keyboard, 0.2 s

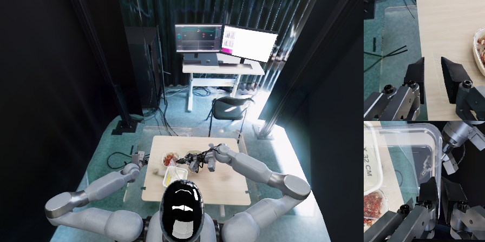R -25 929 515, -89 45 8, -43 -89 17, 8. L -272 1111 657, 10 67 74, 99 1 -14, 22. Camera 1262, 0 73 68, 100 0 0

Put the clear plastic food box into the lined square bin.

R> a16 f1 s8 i2 q2 j1 x8
